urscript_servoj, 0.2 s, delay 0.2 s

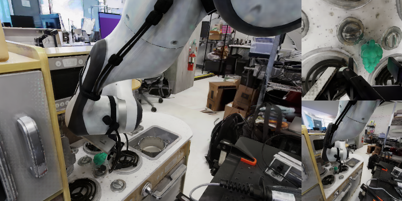R joints 31 70 -24 -86 56 164 46, 723 79 56, 32 -1 -95, 91 29 30, 60. Camera 231 396 492, 60 -71 -36, -75 -66 4
servoj([0.5404, 1.2205, -0.4159, -1.4995, 0.9860, 2.8640, 0.7961])
rq_move(81)

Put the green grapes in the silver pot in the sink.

servoj([0.5032, 1.3250, -0.4051, -1.3631, 0.9820, 2.8642, 0.8163])
rq_move(82)
